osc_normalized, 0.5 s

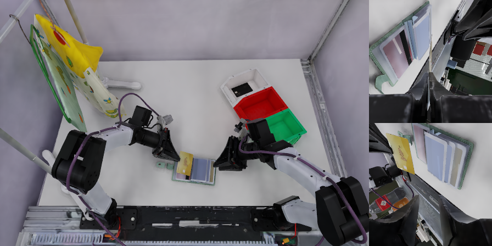R 175 -91 89, 11 77 -63, -12 -62 -78, 29. L 208 61 77, -14 -88 -45, -6 -45 89, 1. Camera -134 2 972, 48 3 -88, 1 -100 -3

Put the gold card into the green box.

[0.004, 0.086, 0.131, 0.480, -0.064, 0.001, 0.29, -0.014, -0.122, 0.253, -0.385, 0.046, 0.035, 1.00]
